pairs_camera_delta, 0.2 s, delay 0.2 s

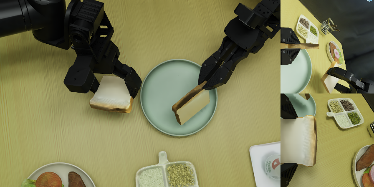R -59 1 1001, 24 57 78, -93 -10 35, 94. L 160 -25 959, -58 76 30, -59 -64 49, 10. Camera 1080, 0 -15 -99

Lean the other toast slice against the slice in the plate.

R: position x=+29 y=-4 z=-8 rotation rx=-11.9 ry=-3.6 rz=-13.4 grip=-10 | L: position x=+4 y=-1 z=+1 rotation rx=+0.1 ry=+0.1 rz=+0.0 grip=-7
